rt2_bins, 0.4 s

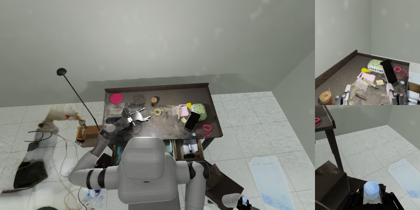R -142 -585 106, 76 -44 -48, -48 -88 4, 30. L 422 3 309, 44 -89 -9, -90 -44 0, 70. Camera -112 -44 1270, 53 -3 -85, -7 -100 -1

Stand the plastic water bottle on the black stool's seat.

0 127 128 125 127 128 128 204 128 128 128 128 128 128 0
